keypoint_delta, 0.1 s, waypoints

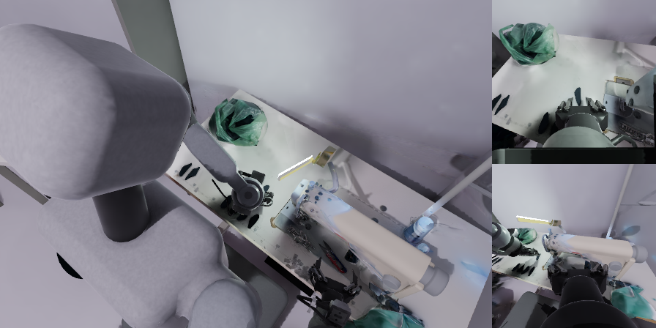R 236 932 220, 31 58 75, 92 2 -39, 89. L 48 1120 529, 20 87 46, 93 -1 -38, 43. Camera 1159, -1 86 50, 100 2 0

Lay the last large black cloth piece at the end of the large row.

L504519514494501502502500498
